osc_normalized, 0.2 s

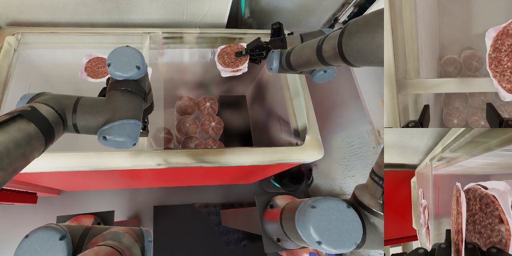R 601 -244 28, 8 94 -33, -3 -33 -94, 11. L 342 115 40, 1 0 -100, 100 -5 1, 70. Camera 56 41 722, 35 -10 -93, -10 -99 7

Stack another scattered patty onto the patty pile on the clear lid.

[0.000, 0.002, 0.006, 0.000, 0.000, 0.000, 0.71, 0.000, 0.000, 0.000, 0.000, 0.000, 0.000, -0.60]
